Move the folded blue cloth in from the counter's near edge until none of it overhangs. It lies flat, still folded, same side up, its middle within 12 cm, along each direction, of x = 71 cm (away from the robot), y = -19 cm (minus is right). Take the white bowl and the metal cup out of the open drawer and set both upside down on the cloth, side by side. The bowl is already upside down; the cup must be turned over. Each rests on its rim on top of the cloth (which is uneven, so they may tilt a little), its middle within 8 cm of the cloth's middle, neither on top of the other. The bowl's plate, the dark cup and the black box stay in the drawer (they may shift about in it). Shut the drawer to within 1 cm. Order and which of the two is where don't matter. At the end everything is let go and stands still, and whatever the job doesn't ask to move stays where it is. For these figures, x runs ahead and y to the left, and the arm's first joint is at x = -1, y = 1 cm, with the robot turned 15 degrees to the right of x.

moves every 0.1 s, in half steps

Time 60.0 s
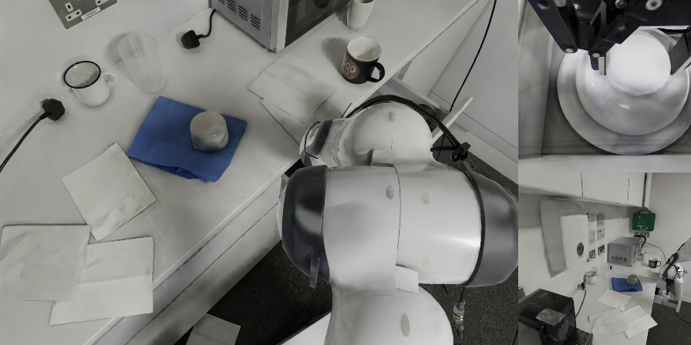C563 R559726357499600499429499430065e529581277

R498500494500500500460
R497498492500500500460
R497498492500500500460
R498498494
R497498492
R497498492
R497498492
R497478492
R498458494
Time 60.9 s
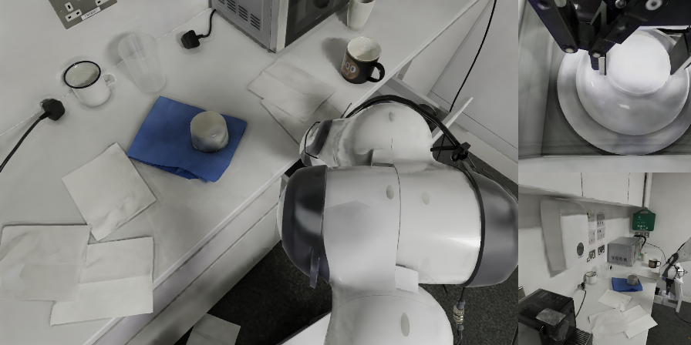C563 R560726357499600499429499430065e529582277

R497434492
R499412492
R500376487
R498350484
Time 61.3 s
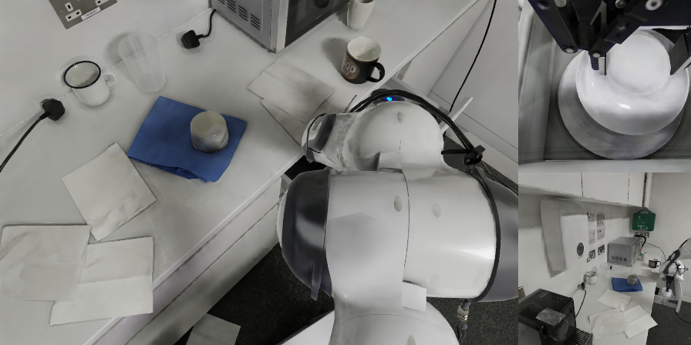C563 R560716359498600502429500430065e529577272

R499376479493500498490
R498410475493500498490
R499452473493500498490
R501478474492502496490
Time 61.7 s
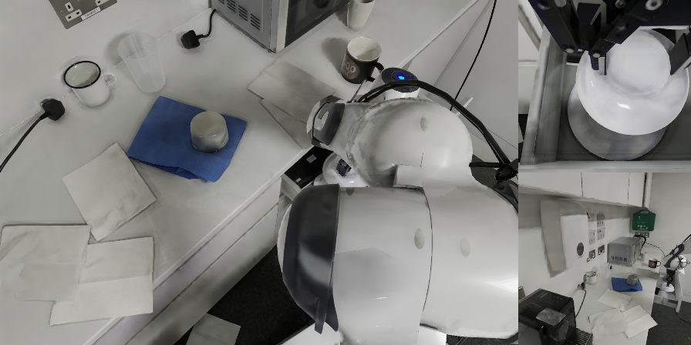C563 R559704359497600502429499429065e529571266

R505486477492502496490
R504486482494502496490
R505482483494500496490
R505482485494500496490
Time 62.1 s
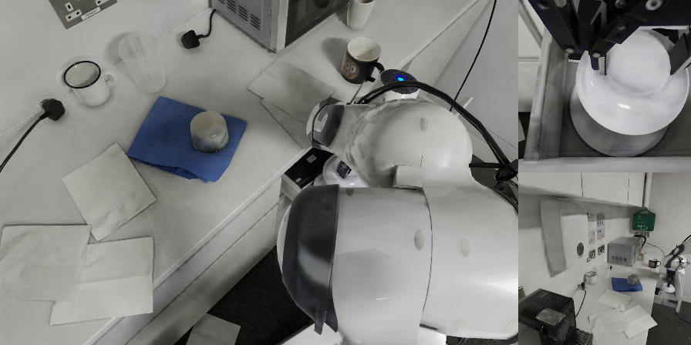C563 R559704358498600501429499429065e528571265

R502482487494502496490
R501484491
R500490494
R501496496
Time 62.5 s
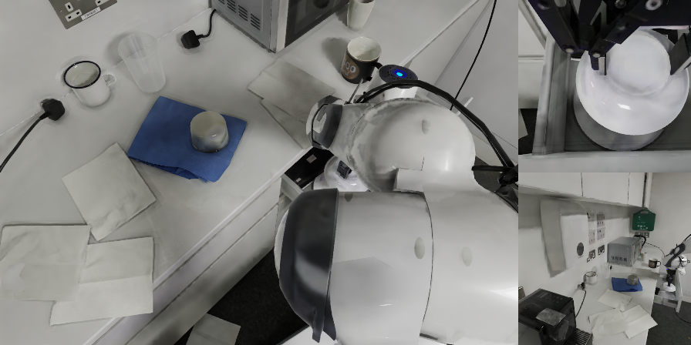C563 R559702356499600499429499430065e528570264

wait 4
R499502504
R499502504
R499502504
R499502504
R499502504
R496458501
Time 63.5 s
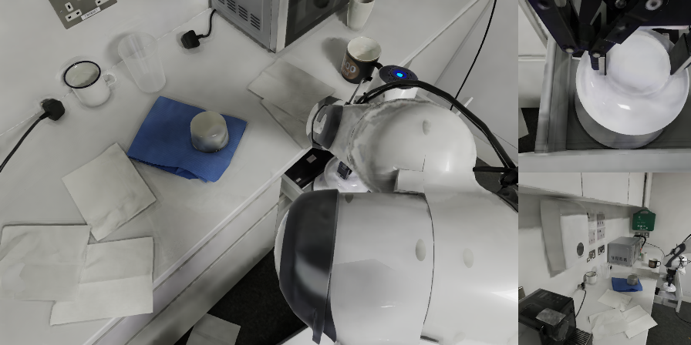C563 R559702356499600499429499430065e528569263

R490414497
R485372495
R482346492
R480338490
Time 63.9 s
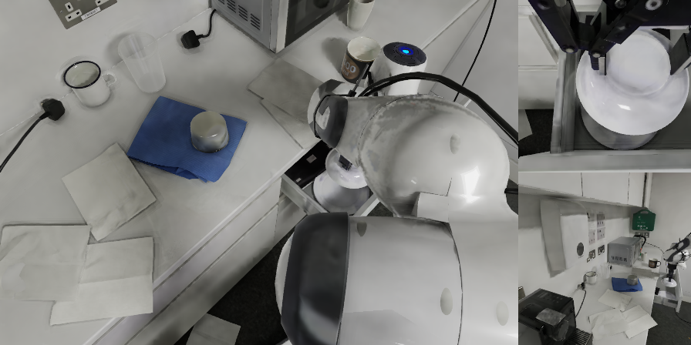C563 R557686356500600498429499430065e528564255

R478344487
R453362494501498504490
R428378500
R410414509
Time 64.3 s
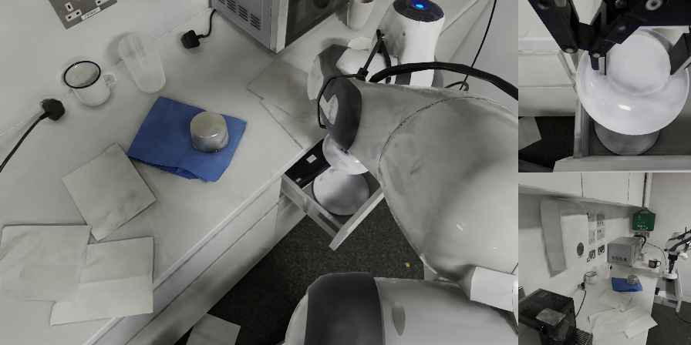C563 R550665354498600499429498430065e528559244

R401444514501498502490
R406466517
R409478520501498502490
R412478521
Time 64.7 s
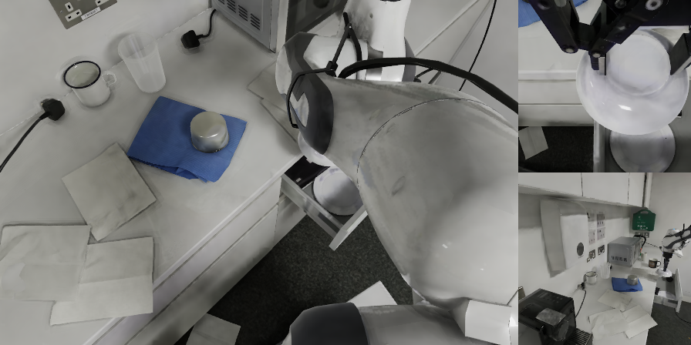C563 R536660356497600500429498429065e526558241

R410476522501498504490
R408474522
R404474524499496504490
R404474524
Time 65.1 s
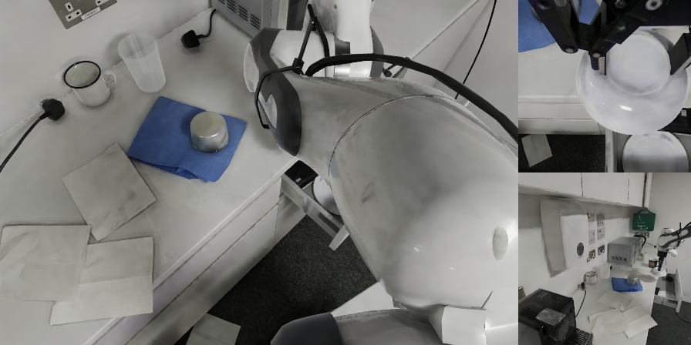C563 R522657358497600501430498428065e524558241

R401476525500498506490
R399482528500498506490
R399486528500498506490
R396492529498498507490
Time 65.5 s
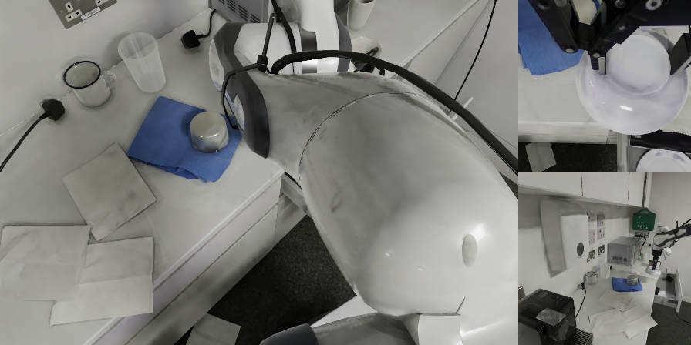C563 R508653359496600502432499427065e522558241

R394494530499500509490
R392496530499500509490
R392500530499498509490
R390500531499498509490
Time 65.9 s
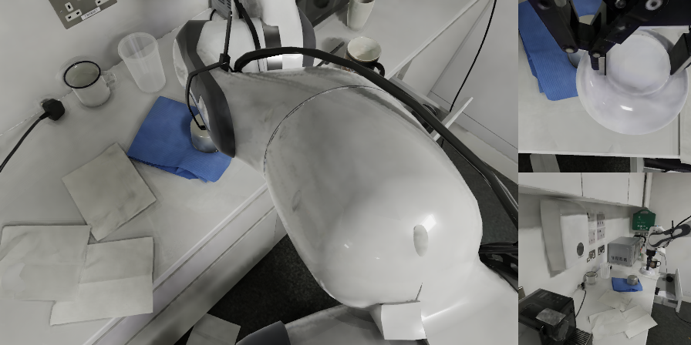C563 R494652361495600503432499426065e519559243

R389502529499498509490
R389502529497498510490
R389504529497498510490
R389504529497500510490
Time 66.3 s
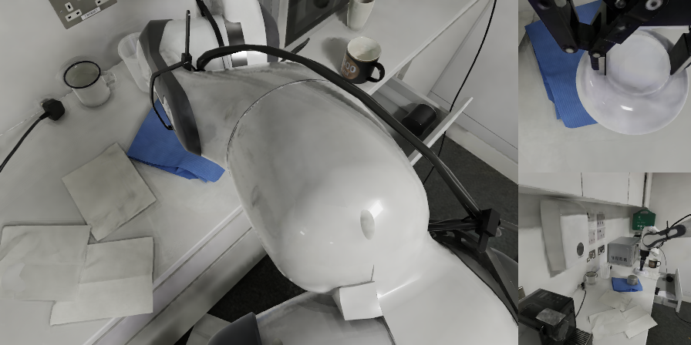C563 R479652363493600504433498426065e515561246

R389504529497500510490
R387504528496498508490
R387504528496498508490
R385504529497498510490
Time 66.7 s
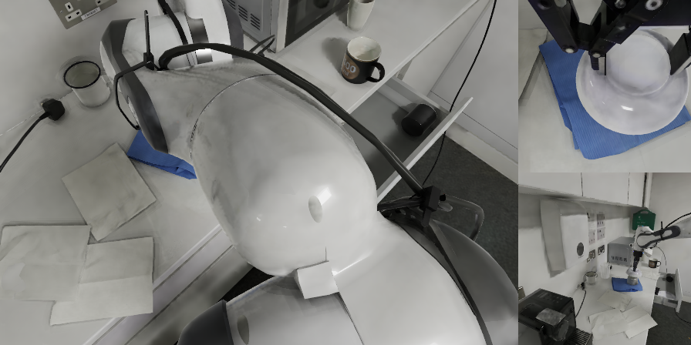C563 R467652364492600504434498425065e511563250

R385506529497498510490
R387506528497498510490
R387506528497498510490
R384508527497498510490
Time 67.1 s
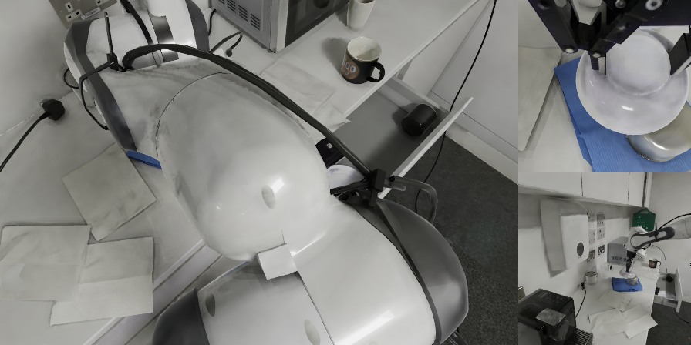C563 R450651366490599505435497424065e506567254

R386508526497498510490
R408538522496498508490
R431560521496500508490
R456562518496500506490
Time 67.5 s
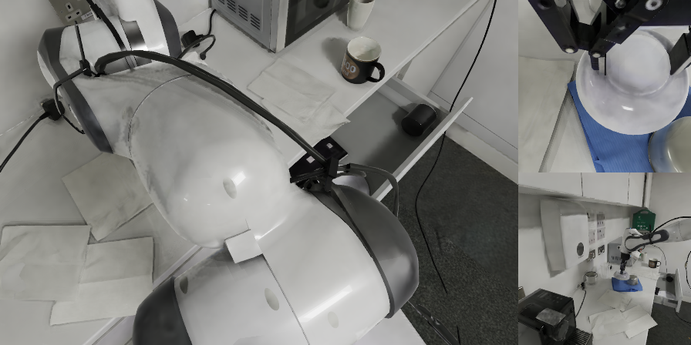C563 R440656367490599504436497424065e501571258

R471562519496500508490
R479554518499500509490
R481550518500500511490
R484542514502500510490
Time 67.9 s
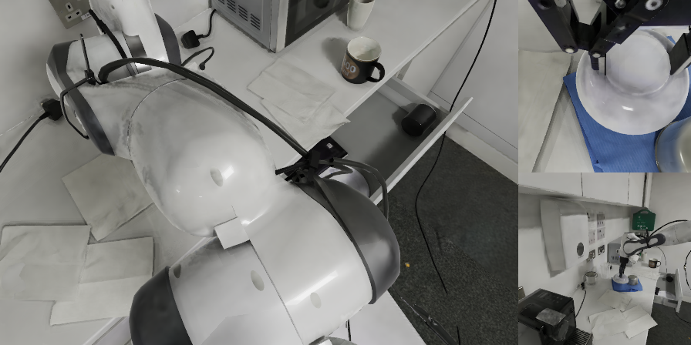C563 R439662368490599503435496424065e499573260

R487538511502500510490
R488536509501500508490
R489532506499498509490
R489532506499498509490
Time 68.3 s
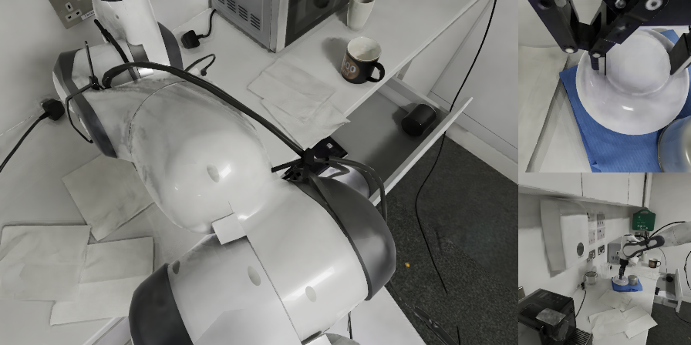C563 R439666368490599504435496424065e499574261

R489532506499498509490
R489534506502498510490
R488530509502498510490
R488524507502498510490
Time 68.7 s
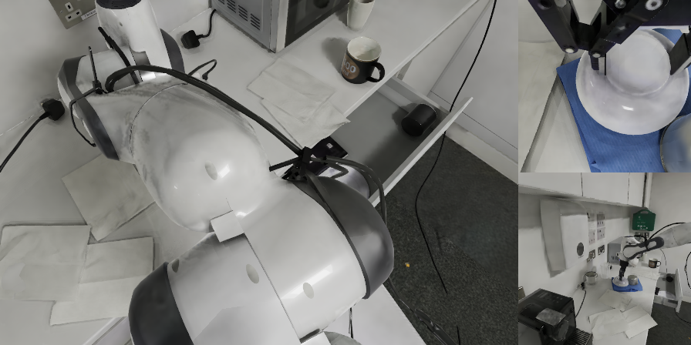C563 R439669368490599504435496424065e499574261

R488518507499498509490
R488514507499498509490
R488512507499498509490
R488512507499498509490
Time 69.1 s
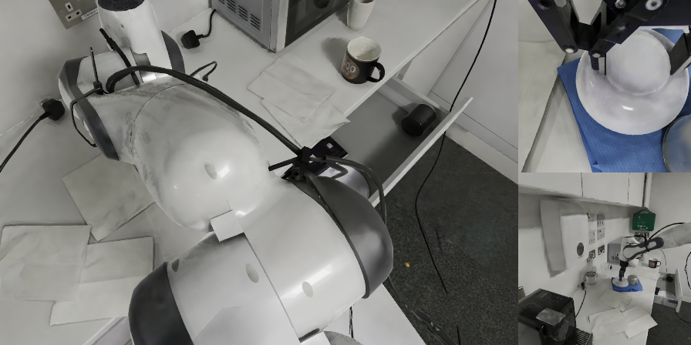C563 R439670368489599504435495424065e499574262

R490512508501498508490
R494510506
R497506503
hold
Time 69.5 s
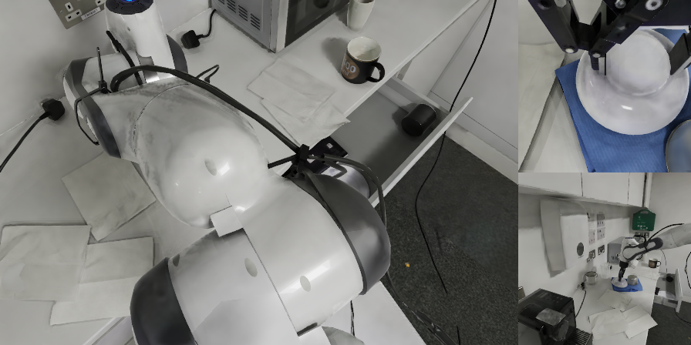C563 R438671369486599504435494424065e498575262

hold
R499496498
hold
hold
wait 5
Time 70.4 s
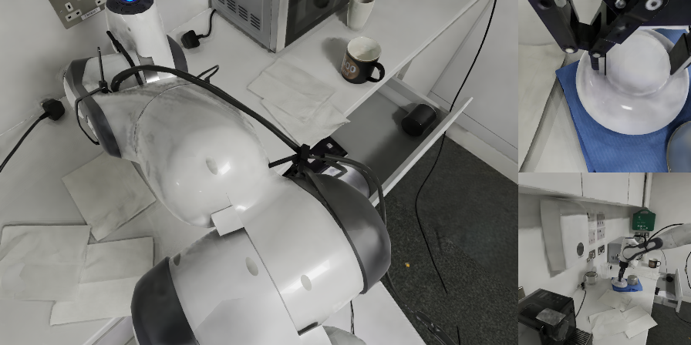C563 R438671369486599504435494424065e499575263

R501496497499500498515
R501498497499500498515
R501498497499500498515
R501500497499500498510
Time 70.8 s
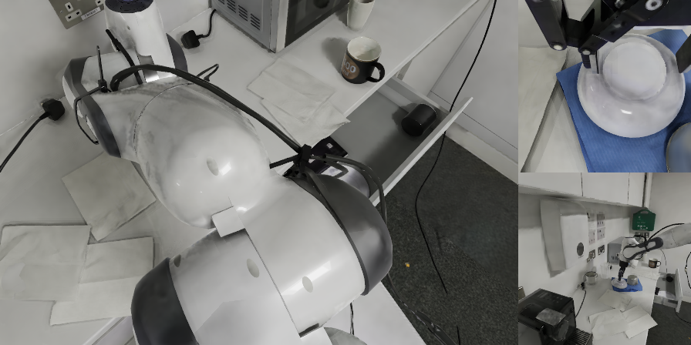C563 R437670369485599504435494424079e499575262

R501504497
R503508497
R503508497
R503508497
R503506497
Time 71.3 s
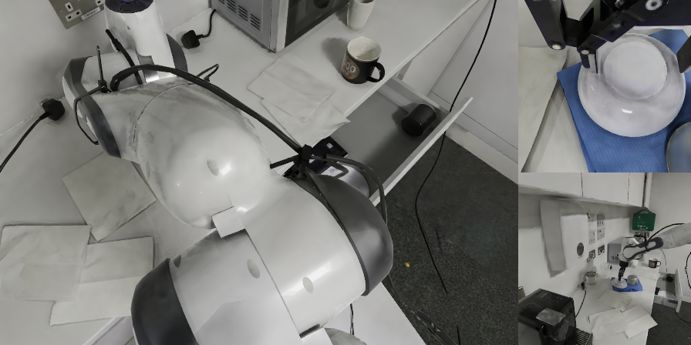C563 R437670369485599504435494424080e499575262

R502504499
hold
hold
R506458500
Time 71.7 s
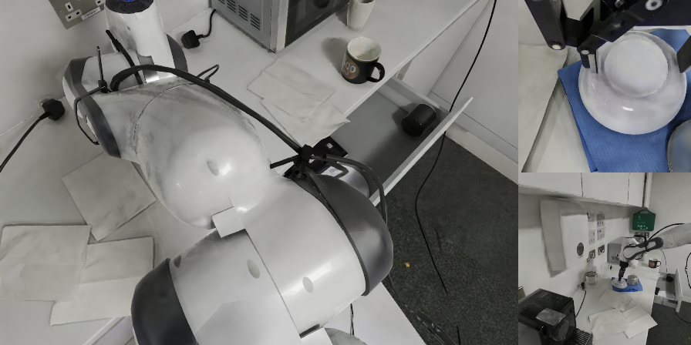C563 R438671368486599504436493424080e499575262

R513414500
R540414492
R567430486
R591460480
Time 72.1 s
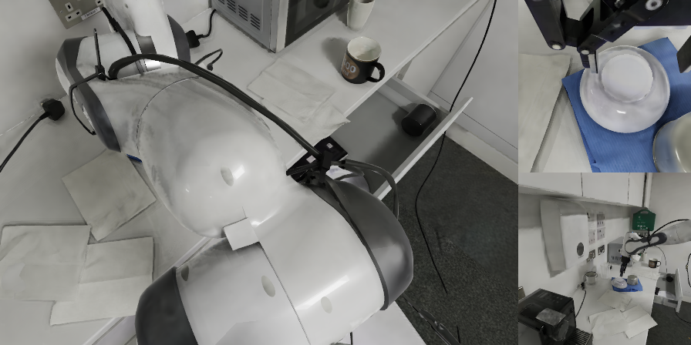C563 R442661368486599504435494424080e502571259

R604486471500498500492
R608498463500498500492
R603500463501498502494
R599498462
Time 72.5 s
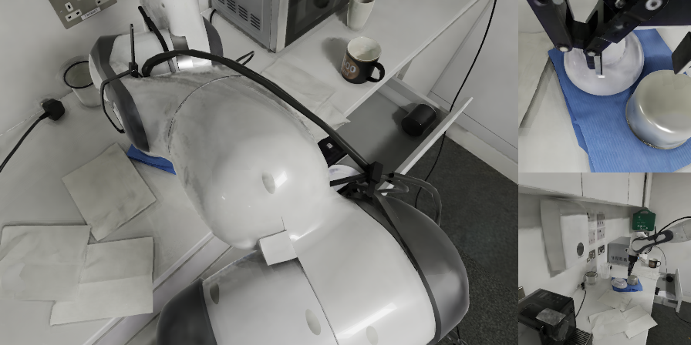C563 R458661364488599501435493424072e507567254

R596496465506498504500
R594496466506498504500
R594496466506500504493
R592496467506500506493
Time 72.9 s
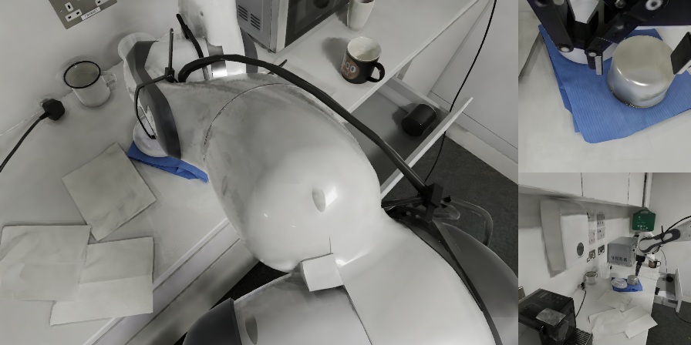C563 R472661360488599501435493424067e513562249

R593496469506500506495
R593498469506498506500
R591500469508500505500
R587502471508500505500
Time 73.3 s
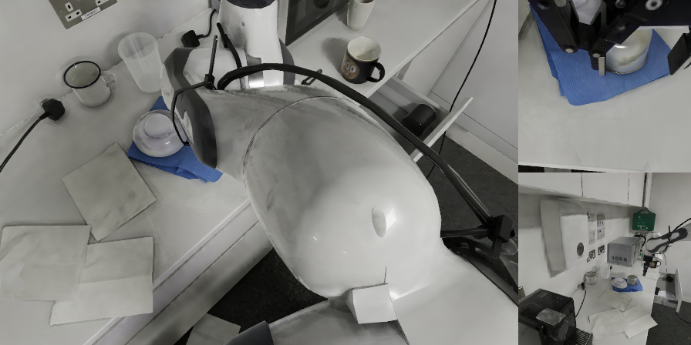C563 R487662356488599501435493424065e518559243

R587506471508500505494
R587510471509500507494
R588510473509500507495
R586514473511502507500
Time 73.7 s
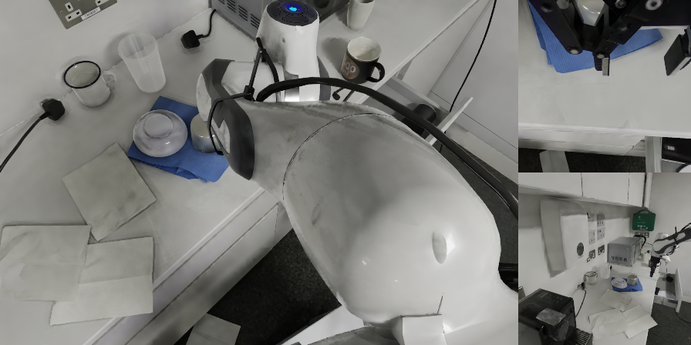C563 R499665352488599501435493424059e521558239

R584516474511502507500
R580518475512502509500
R580520475512502509500
R583520476512504509500
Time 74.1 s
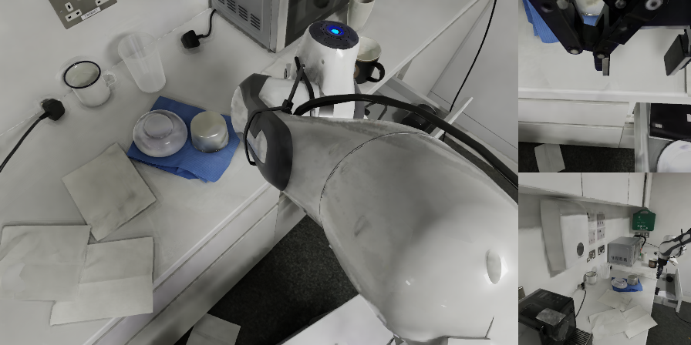C563 R515670347487599503434494425059e525556236

R582520479512504509500
R582520479513504508494
R582520479513504508494
R582518479513504506500
